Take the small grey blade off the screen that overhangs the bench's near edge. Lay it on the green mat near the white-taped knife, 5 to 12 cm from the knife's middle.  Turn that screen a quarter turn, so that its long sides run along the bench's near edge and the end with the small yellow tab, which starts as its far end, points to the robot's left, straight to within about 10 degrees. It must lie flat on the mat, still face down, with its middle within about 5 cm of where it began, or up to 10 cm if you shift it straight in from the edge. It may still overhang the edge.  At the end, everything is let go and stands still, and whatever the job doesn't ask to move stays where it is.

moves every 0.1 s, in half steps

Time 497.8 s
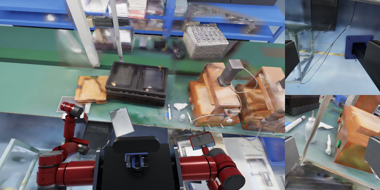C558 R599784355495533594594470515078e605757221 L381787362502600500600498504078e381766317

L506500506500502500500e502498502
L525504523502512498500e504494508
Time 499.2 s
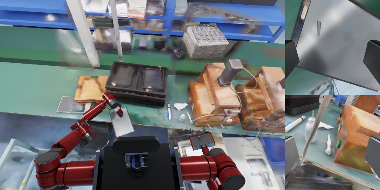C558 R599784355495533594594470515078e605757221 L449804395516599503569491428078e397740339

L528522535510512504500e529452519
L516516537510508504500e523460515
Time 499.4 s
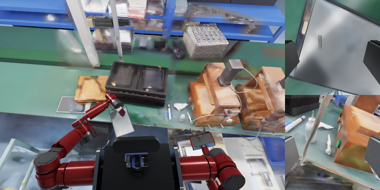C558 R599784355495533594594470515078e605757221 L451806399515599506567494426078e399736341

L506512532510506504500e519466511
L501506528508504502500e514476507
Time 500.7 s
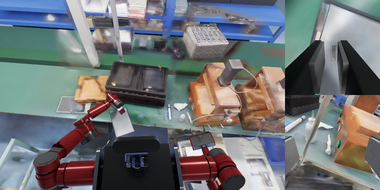C558 R599784355495533594594470515078e605757221 L451810404513599511563500423013e403734341

L506512494498502498495
L500508496
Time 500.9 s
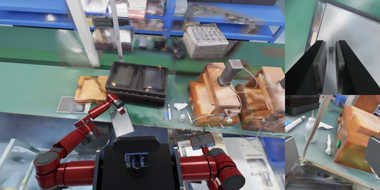C558 R599784355495533594594470515078e605757221 L451811404514599510563500422010e404735341

L498508498
L498508500
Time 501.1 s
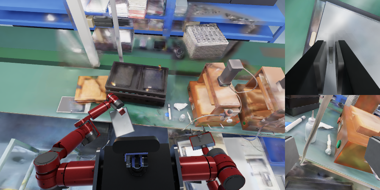C558 R599784355495533594594470515078e605757221 L451812404514599510563499422010e404735340

L498506500e508516492
L498504500e508516490
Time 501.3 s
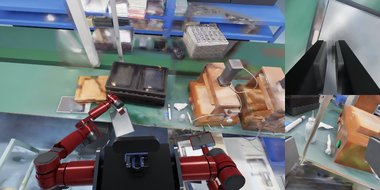C558 R599784355495533594594470515078e605757221 L450812404513599511563500422009e405736340

L506506496
L502506498
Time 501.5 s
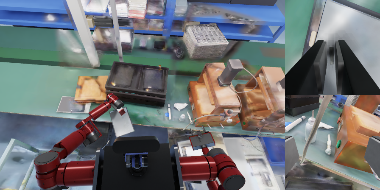C558 R599784355495533594594470515078e605757221 L451813404514599510563500422009e405737339

L500506498
L498506500
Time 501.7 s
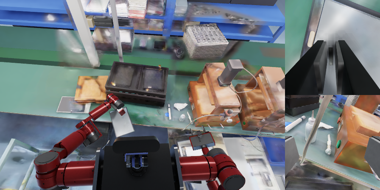C558 R599784355495533594594470515078e605757221 L451813404514599510563499422009e406737339

L498506500
L500504498
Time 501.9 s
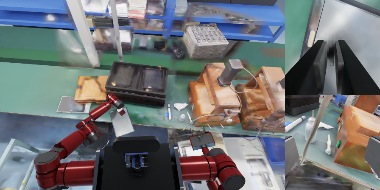C558 R599784355495533594594470515078e605757221 L451813404514599510563500422009e406737339

L500504500
L500504500
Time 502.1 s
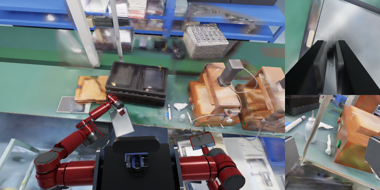C558 R599784355495533594594470515078e605757221 L451814404513599510563499422009e406737339

L500504500
L500504500
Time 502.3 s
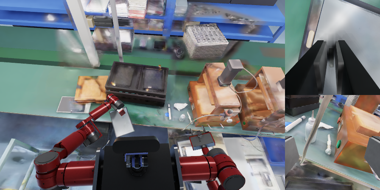C558 R599784355495533594594470515078e605757221 L451814404514599510563500422009e406737339

L500504500
hold
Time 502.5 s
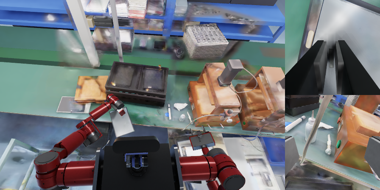C558 R599784355495533594594470515078e605757221 L451815404513599510563500422009e406737339

hold
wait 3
L500500498
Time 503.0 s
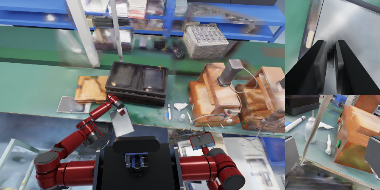C558 R599784355495533594594470515078e605757221 L451815404514599510563499422009e406737339

hold
hold
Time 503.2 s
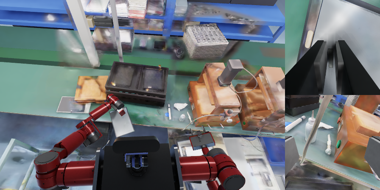C558 R599784355495533594594470515078e605757221 L451815404514599510563499422009e406737339

hold
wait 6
L500500500500500500495
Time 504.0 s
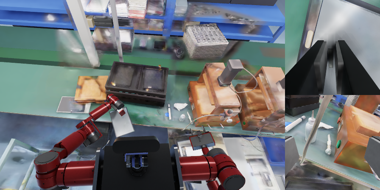C558 R599784355495533594594470515078e605757221 L451815404513599510563500422007e406737339

L500498500500500500495
L500484498
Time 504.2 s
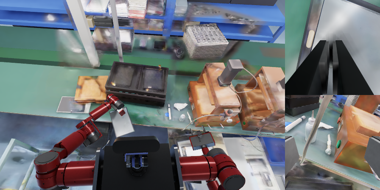C558 R599784355495533594594470515078e605757221 L451815404513599510563500422004e406737339

L500468500
L534456492511500489500
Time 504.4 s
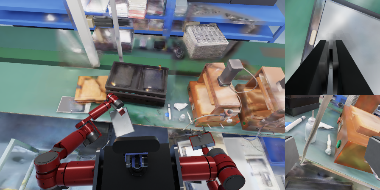C558 R599784355495533594594470515078e605757221 L453809403515598512563500422004e404739339

L569448483519502477508
L571456476519502475500
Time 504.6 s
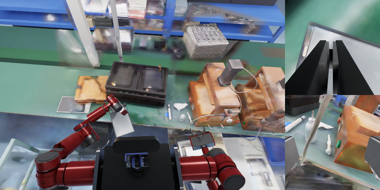C558 R599784355495533594594470515078e605757221 L459805402522596518562500422004e401743337

L573454476519500475500e494560466
L575454474519502475500e508556462
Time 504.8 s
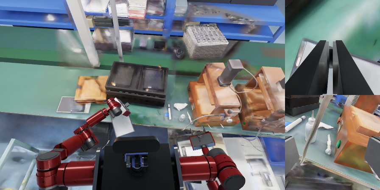C558 R599784355495533594594470515078e605757221 L469798400533590527562500422004e400751333

L579452472519502473500
L545474482511502485500
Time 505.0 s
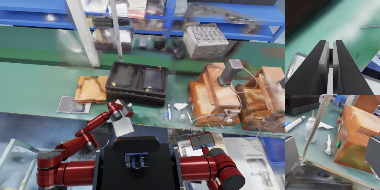C558 R599784355495533594594470515078e605757221 L475794398541586532562500422004e400754330

L508498492
hold
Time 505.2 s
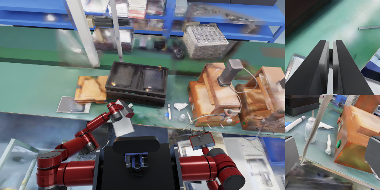C558 R599784355495533594594470515078e605757221 L477793397542585532562500421004e401755329

hold
L510506500500498500500e508502496
L536526502504494496500e527512487
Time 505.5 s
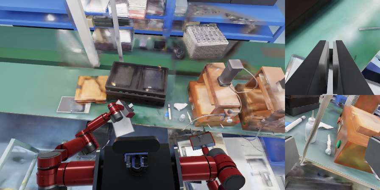C558 R599784355495533594594470515078e605757221 L479795397542584534563500422004e402756328

L570546499508492490500e545522472
L599560489509492488500e562526461
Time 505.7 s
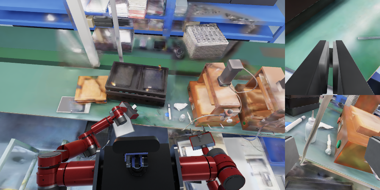C558 R599784355495533594594470515078e605757221 L487800398544581539566501425004e407759325

L621558474511494487500e574524454
L638546455515500483500e577522448
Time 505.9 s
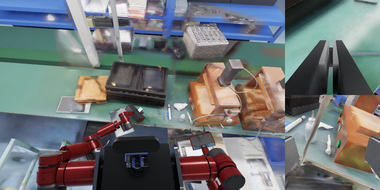C558 R599784355495533594594470515078e605757221 L501806395548576545567501426004e416761320

L641532439515508481500e573516446
L630518432511512483500e564508453
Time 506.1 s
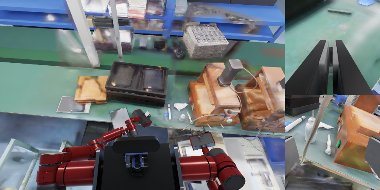C558 R599784355495533594594470515078e605757221 L516809389555569547564501423004e423762315

L603506439509510486500e550500464
L564500459504506492500e529500477
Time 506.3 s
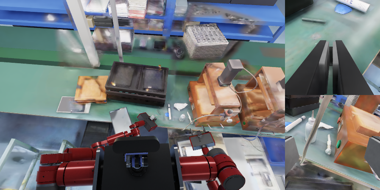C558 R599784355495533594594470515078e605757221 L526809383559565547562500421004e427762311

L523500483e512500491
L504498496
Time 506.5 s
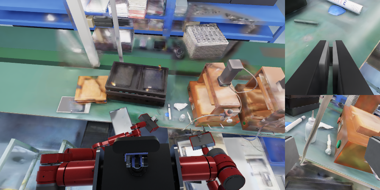C558 R599784355495533594594470515078e605757221 L527809382560565547561500421004e428762310

hold
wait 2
R494510496496500506500 L500504500
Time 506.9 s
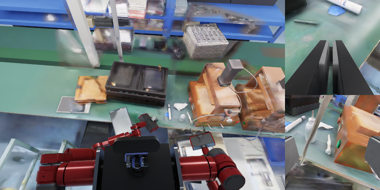C558 R599785355495534594594471515078e605757221 L528809382560565547561500421004e429762310

R488520493491500512500 L500510500
R486522491491500514500 L500512500
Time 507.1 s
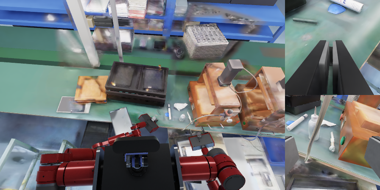C558 R598787354493536593596476516078e607756221 L528810382560565547561500421004e429762310

R488518493496498510500 L500508500
R488518493494498510500e532496506 L500504500500500500516
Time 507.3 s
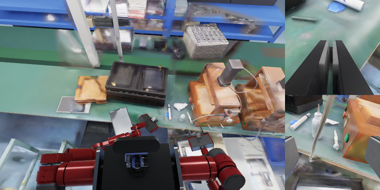C558 R596789354491538592597481517078e608756221 L528811382560565547561500421010e429762310

R488522493489500513500e540496508 L500500500500500500516
R484522493491498512500
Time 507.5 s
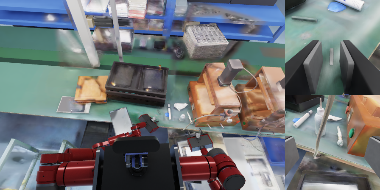C558 R595791353490541591597485518078e612756221 L528811382560565547561500421020e429762310

R484522493491500514500
R490516494494500510500
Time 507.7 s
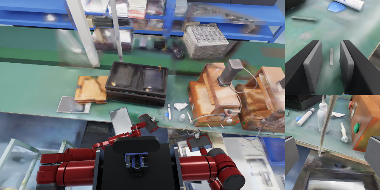C558 R593794352487543589598491518078e614755222 L528811382560565547561500421020e429762310

R488514495494498510500e530496509
R484522493489500513500e537498514
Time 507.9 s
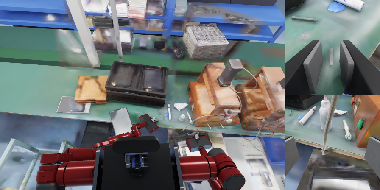C558 R592796351485546588598497518078e617755223 L528811382560565547561500421020e429762310

R482522495489498513500
R482520495489498513500
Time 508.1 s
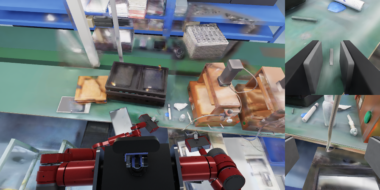C558 R590798351482549586598503519078e620755225 L528811382560565547561500421020e429762310

R492510498496498508500
R490510498494498510500 L496492498500500500507
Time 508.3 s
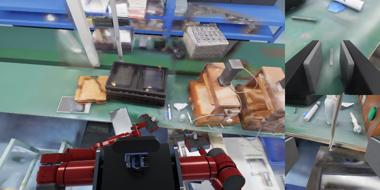C558 R589800350480550584598507519078e622755226 L527810382560565547561500421022e429762310

R484520495487500513500 L494486496500500500507
R480518497489500513500 L494484496e505512478
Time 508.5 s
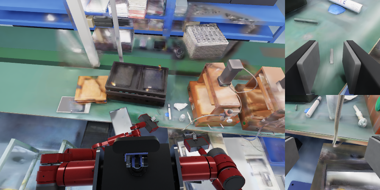C558 R587802350477553582597513519078e625755228 L527809381560565547561500421027e428763309

R484514497491500514500 L494486496e509512476
R488512497494498510500 L490486492496502496540
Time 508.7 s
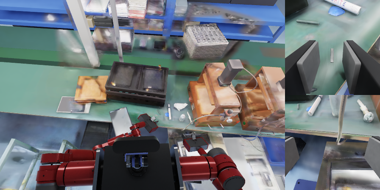C558 R586803350475554581597518518078e626756229 L526808381560565547561500421027e429764307

R490510500494498508500 L482486493496506496540
R490508500492500508500 L478488493496506496533
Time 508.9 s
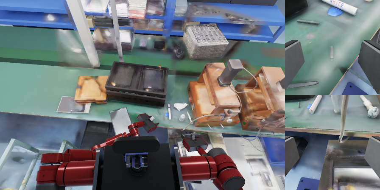C558 R584805349473556578596522518078e628756231 L524806380563564544559497419070e426766307

R488508499494500508500 L476486493496506496513e480516491
R488508501494500510500 L476486495496506496500e485514489
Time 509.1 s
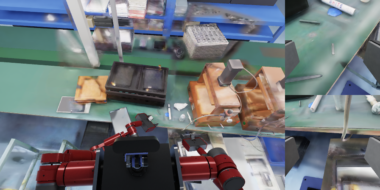C558 R583805349471556577595525517078e629756232 L522804379564564542557496418078e424767307

R490508500492500510500e527500521 L480486493494504494500
R492504500496500506500e525498519 L482488495496504496500
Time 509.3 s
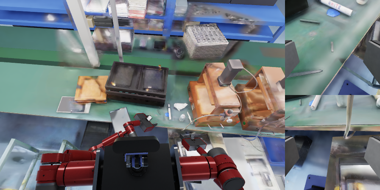C558 R582806349469558575594530516078e633756234 L520802378567563538555492417078e421769307

R492506502496498504500 L480488495496504496500
R488506501492498508500 L478486493496504496500
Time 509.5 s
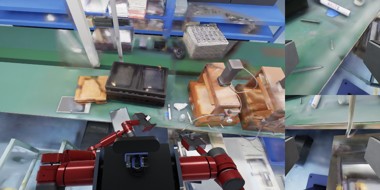C558 R581807349467559574593532516078e635756237 L518801377569563536554489416078e419770307

R488504503492500508500 L476488495496504496500e488510493
R488504503494500508500 L476486495496506496500e490508492
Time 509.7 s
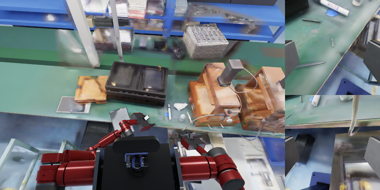C558 R580808349466560572593535515078e636756238 L515800377570562535552488416078e418771306

R488504503494500508500 L480486491494506496500
R490506503492500508500 L478486493494504496500
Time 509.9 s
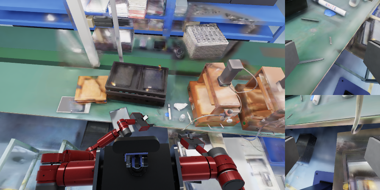C558 R579808349464561571592538514078e637757240 L513798375572562531550485415078e416771306

R490504502494500506500 L480488497496504496500
R490500503496500506500 L480488497498504496500
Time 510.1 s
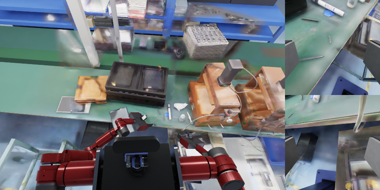C558 R577809350462562569590541512078e639758243 L511796375574561529548482414078e414772307

R488500505492502508500 L478486495496504496500e490506496
R488502507492502506500 L478488493496506496500e490504496
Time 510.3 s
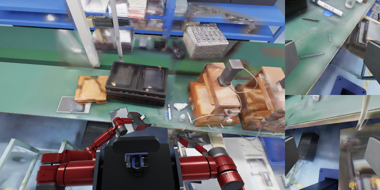C558 R576809350461564567589544510078e639758245 L508795374575560526546480413078e412772306

R486500507494500506500 L478486493496506494500
R486500505492500508500 L476486495494504496500
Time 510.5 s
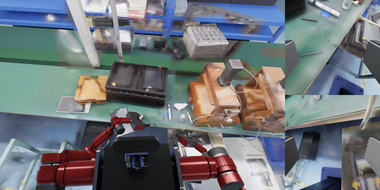C558 R574810350460565565588547508078e640759248 L506793373577559523543477413078e410773307

R486500507492500508500 L476486495494504496500
R490500507494500506500 L482488495498504496500
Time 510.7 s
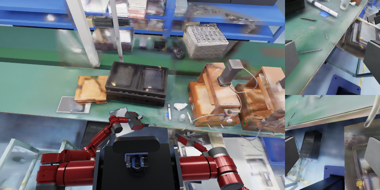C558 R573810351458566563587549507078e641760250 L504792372579558521542475413078e408773307

R488498507494502504500 L480490497498504498500
R486496509492502504500 L476488495494506496500
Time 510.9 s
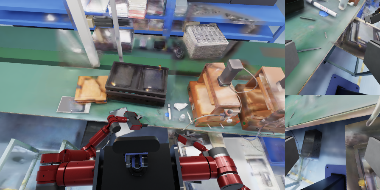C558 R572810352458567561586551504078e641761253 L502791371580557518539473412078e406773308

R483494511492502506500e508508538 L476486495494504496500
R483496513492502506500 L476488495496504496500
